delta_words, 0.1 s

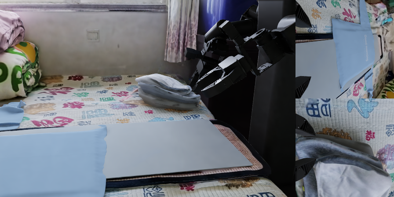R 222 372 1368, -37 88 30, -5 -34 94, 49. L 146 238 821, -81 59 2, 3 1 100, 94. Camera 494, 0 30 95, 100 0 0

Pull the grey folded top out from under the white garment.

R down 6 away 1 tipaway 0 close 1
